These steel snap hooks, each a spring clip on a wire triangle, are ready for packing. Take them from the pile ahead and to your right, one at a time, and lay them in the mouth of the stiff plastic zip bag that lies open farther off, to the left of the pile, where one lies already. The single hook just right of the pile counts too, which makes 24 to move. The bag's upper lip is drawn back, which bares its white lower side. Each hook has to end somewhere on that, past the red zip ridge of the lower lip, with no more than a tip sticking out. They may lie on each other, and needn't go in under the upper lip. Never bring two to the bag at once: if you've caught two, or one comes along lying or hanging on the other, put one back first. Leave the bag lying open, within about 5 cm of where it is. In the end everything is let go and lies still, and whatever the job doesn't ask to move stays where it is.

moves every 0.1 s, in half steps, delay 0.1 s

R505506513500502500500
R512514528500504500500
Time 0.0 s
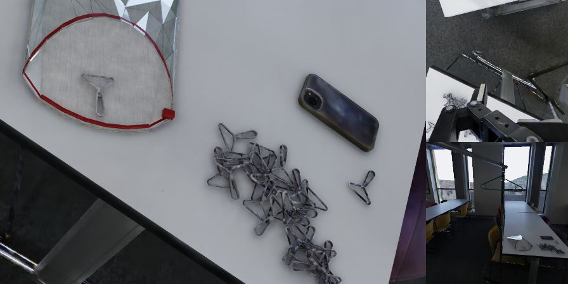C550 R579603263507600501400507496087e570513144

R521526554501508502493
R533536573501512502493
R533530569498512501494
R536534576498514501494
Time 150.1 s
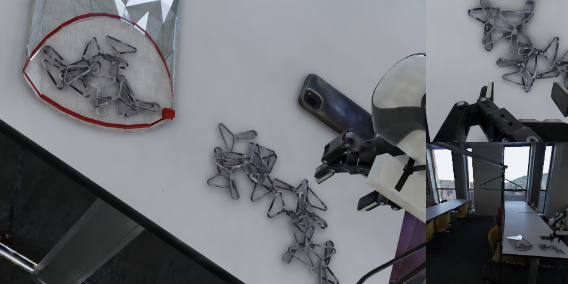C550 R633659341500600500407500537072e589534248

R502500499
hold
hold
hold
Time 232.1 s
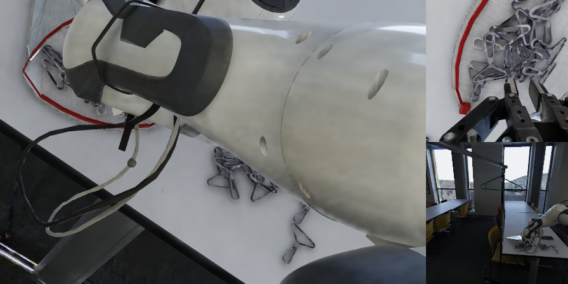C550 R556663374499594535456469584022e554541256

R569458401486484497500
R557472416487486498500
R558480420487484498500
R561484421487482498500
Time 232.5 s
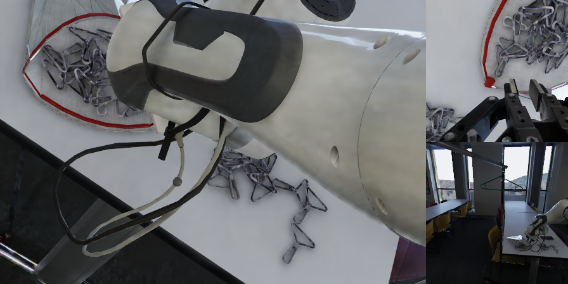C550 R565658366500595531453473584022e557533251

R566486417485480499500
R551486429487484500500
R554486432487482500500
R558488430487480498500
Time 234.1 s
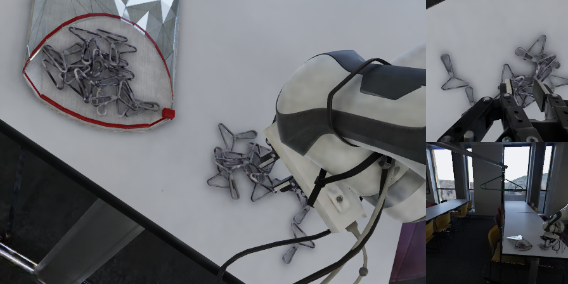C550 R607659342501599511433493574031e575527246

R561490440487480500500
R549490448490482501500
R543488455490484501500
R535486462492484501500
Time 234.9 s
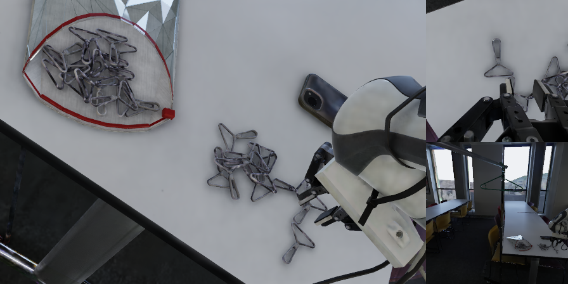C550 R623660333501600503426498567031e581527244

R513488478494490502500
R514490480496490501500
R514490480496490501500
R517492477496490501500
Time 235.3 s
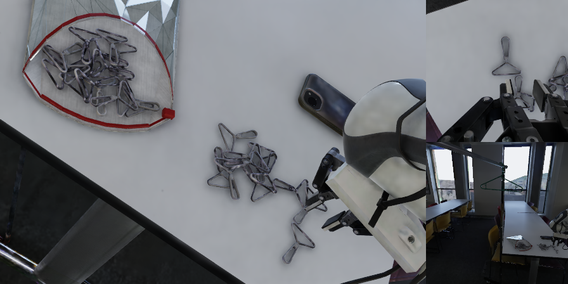C550 R625660331500600502425499566031e582527244

R515492478496490501500
R510492481496492501500
R505492485496492501500
R502492487496492501500
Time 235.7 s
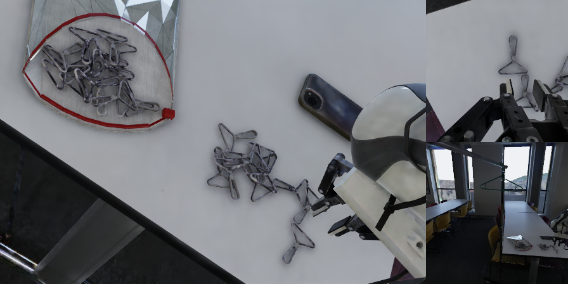C550 R627660330500600501424499565031e583527244

R500492489496492501500
R500492489498492501500
R500492489
R501492491
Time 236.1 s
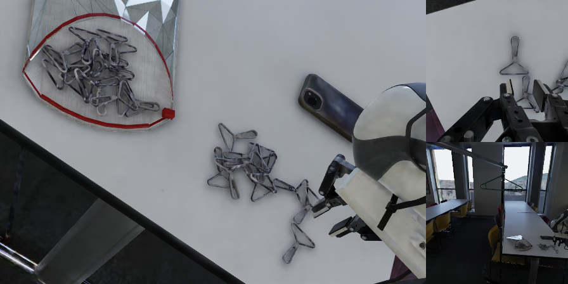C550 R627660329500600500423500563031e583526244

R497492492
R495492493
R494496496
R494498496
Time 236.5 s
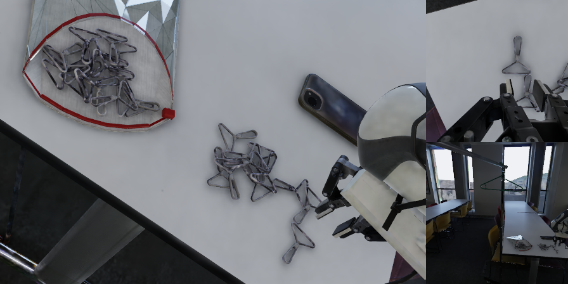C550 R628659329500600500422500562031e583526243

R494502496
R495502498
hold
hold
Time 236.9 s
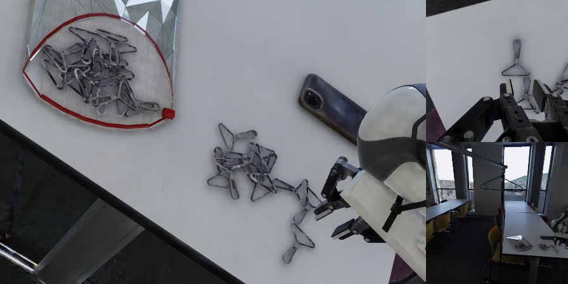C550 R627659328500600500422500562031e583526243

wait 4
R496506495
R489514487
R480524475
R473530467
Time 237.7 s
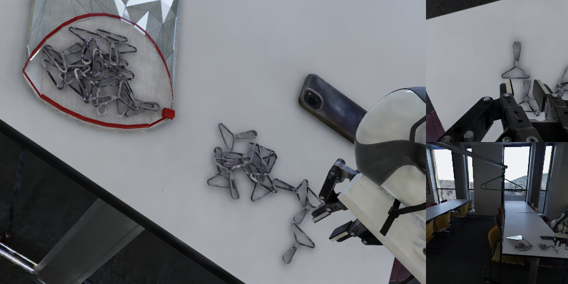C550 R626660327499600500422500562031e583525243

R473538467
R475538471
R482534479
R487532488
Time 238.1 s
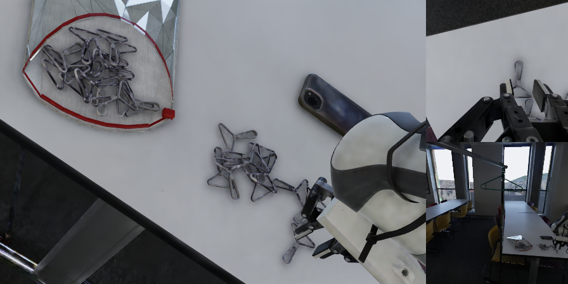C550 R623665322499600500421500561031e583525242

R494530496
R496528501
R499530504
R501532508
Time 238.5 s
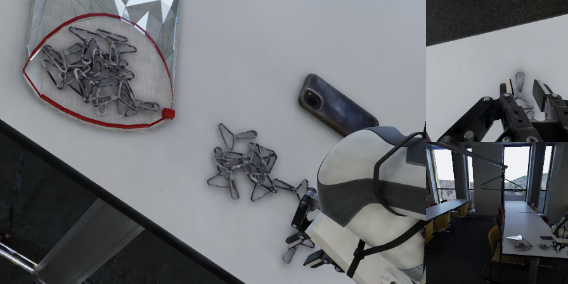C550 R621668320500600500421500561031e583525242

R503536509
R503532509
R504530511
R504526511
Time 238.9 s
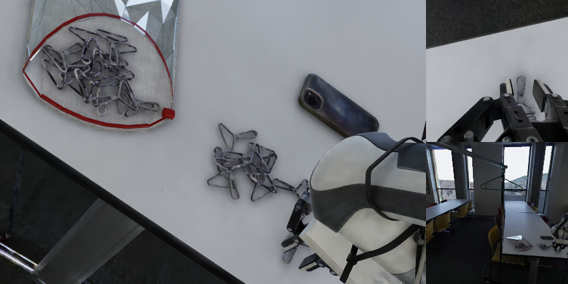C550 R621670320500600500421500561031e583526243

R505522513
R505520513
R505520513
R505518513
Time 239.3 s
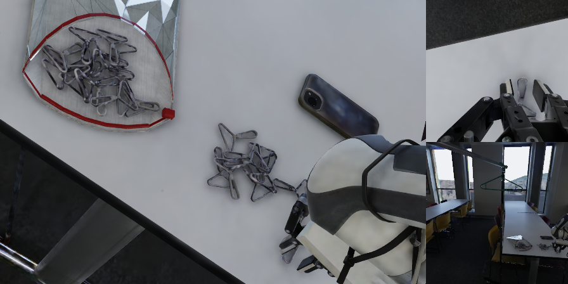C550 R621671319500600499421500561031e583527244

R505518513
R503516514
R502512512
R501508510
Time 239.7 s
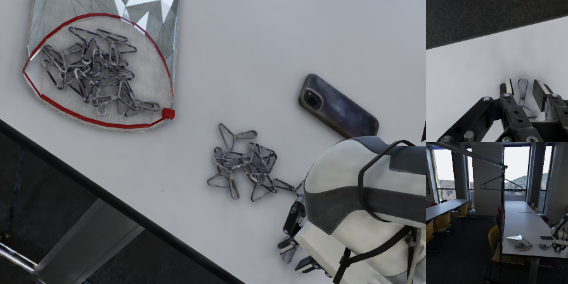C550 R621673320500600500422500562031e583528245

R500502506
hold
hold
R497496499
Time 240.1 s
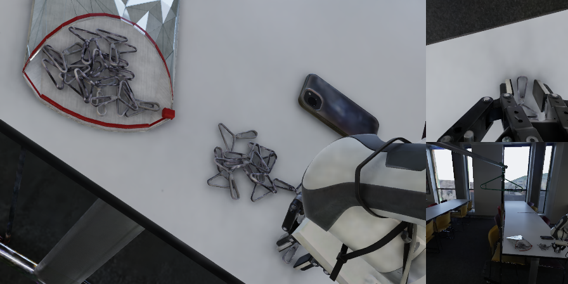C550 R622674321500600500422500563031e583529246

R497498497
R499498496
R501498496
R501498496
R501498496
R501498496
R501498496498500501469
R501498496498500501469
R501498496498500501473
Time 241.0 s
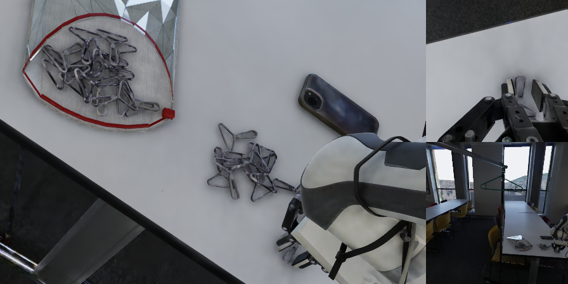C550 R621674322500600500422500562023e583529246

R501498496498500501483
R501498496498500501488
R499498496498500501488
R499498496498500501488
R499498496
hold
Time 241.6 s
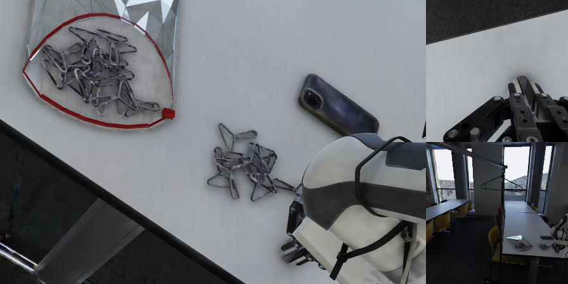C550 R622674321500600500422500562012e583529246

hold
hold
R498488501
R499478503
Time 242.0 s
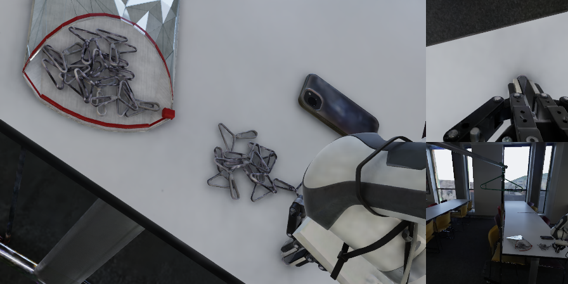C550 R621673321499600499422500562012e583529246

R499456504
R500438506
R497426529
R497420550
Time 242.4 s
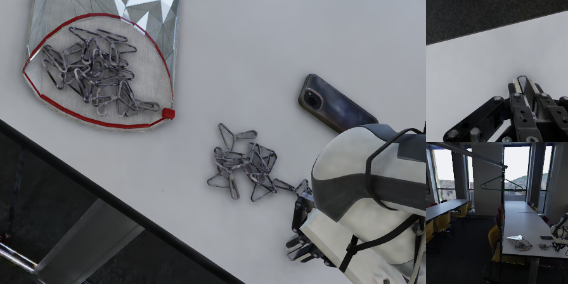C550 R621669321499600499422500562012e582527244

R495432568
R497450573
R499470568501504496490
R504484558498506494490
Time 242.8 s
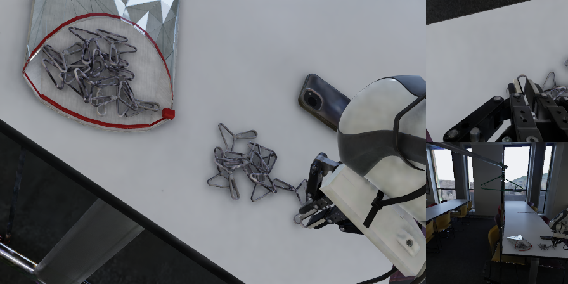C550 R619658330497600500421498561012e580524242

R510500541498506494490
R513508538498506494490
R517510534498504494490
R515508535498504494490
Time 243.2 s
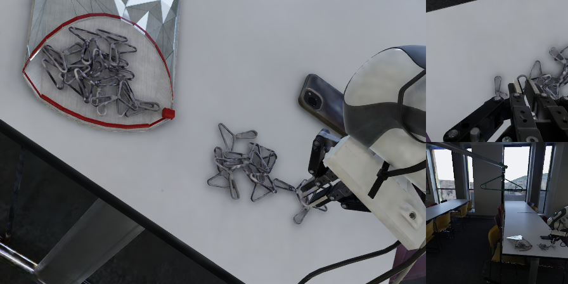C550 R617654335497600500421497561012e580525243

R514506533498504494490
R512506534500506494490
R511506532499506492490
R511508530497506492490
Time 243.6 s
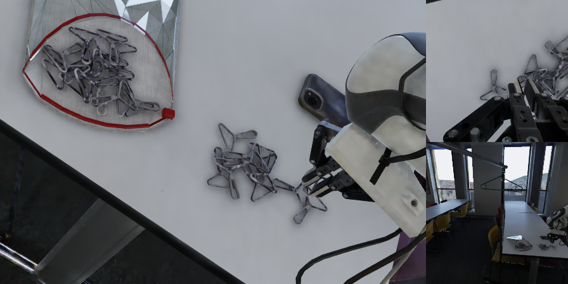C550 R618653338497600501421497561012e580527245

R512508528497504492490
R514510522498504494490
R517512517498504494490
R517514513498506494490
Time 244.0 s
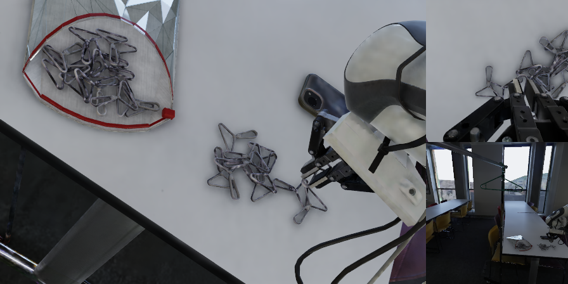C550 R617653341497600500421497561012e580527245

R517514511498506494490
R517514511500506494490
R516514509500506494490
R514512510500504494490
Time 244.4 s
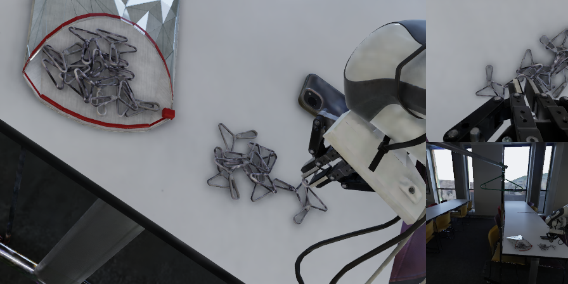C550 R617653341497600500421498561012e580528246

R512510509
R509506507
R506502504
R503498503
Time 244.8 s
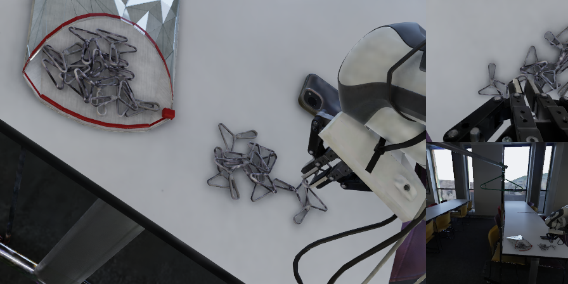C550 R619655342500600499422500563012e580529247

hold
hold
hold
R497498497
